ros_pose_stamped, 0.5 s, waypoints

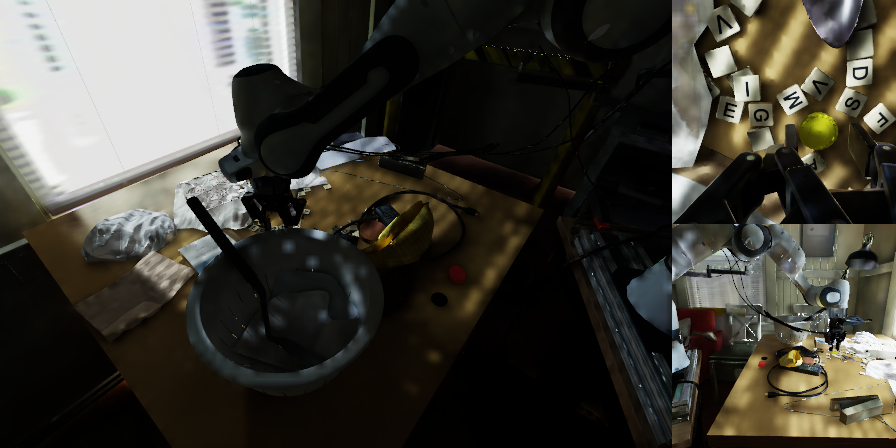R 740 -37 24, -1 0 -100, -100 -5 1, 43. Camera 479 472 530, 18 -73 -65, -97 -25 1
pose: {position: {x: 0.7397, y: -0.0370, z: 0.0245}, orientation: {x: 0.724, y: -0.690, z: -0.004, w: 0.001}}
gripper: {position: 0.0428}

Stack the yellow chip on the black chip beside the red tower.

pose: {position: {x: 0.7405, y: -0.0365, z: 0.0130}, orientation: {x: 0.725, y: -0.689, z: -0.002, w: 0.001}}
gripper: {position: 0.0427}
